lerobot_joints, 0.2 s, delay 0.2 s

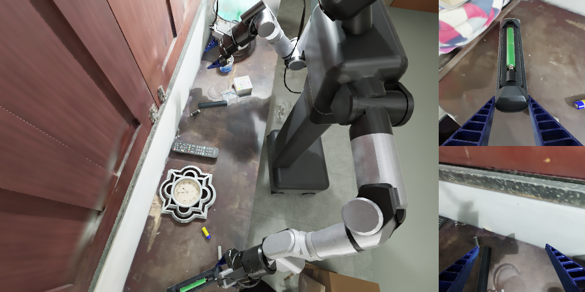R joints -11 -7 -6 -139 -14 86 -92, 446 -212 215, 83 14 -54, 15 -99 -2, 103. L joints -7 87 -45 -73 -27 4 -43, 379 659 63, 69 29 -66, 39 -92 0, 48. Camera 381 541 964, 1 -39 -92, -100 -1 0
{"right_j1.pos": -11.3, "right_j2.pos": -6.6, "right_j3.pos": -6.5, "right_j4.pos": -139.3, "right_j5.pos": -14.0, "right_j6.pos": 86.0, "right_j7.pos": -91.8, "right_grip.pos": 100, "left_j1.pos": -6.8, "left_j2.pos": 86.8, "left_j3.pos": -44.5, "left_j4.pos": -72.6, "left_j5.pos": -26.6, "left_j6.pos": 4.2, "left_j7.pos": -43.0, "left_grip.pos": 47}

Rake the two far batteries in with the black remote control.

{"right_j1.pos": -11.3, "right_j2.pos": -6.6, "right_j3.pos": -6.5, "right_j4.pos": -139.3, "right_j5.pos": -14.0, "right_j6.pos": 86.0, "right_j7.pos": -91.8, "right_grip.pos": 100, "left_j1.pos": -11.0, "left_j2.pos": 61.6, "left_j3.pos": -20.7, "left_j4.pos": -44.5, "left_j5.pos": -40.1, "left_j6.pos": -8.9, "left_j7.pos": -25.1, "left_grip.pos": 36}
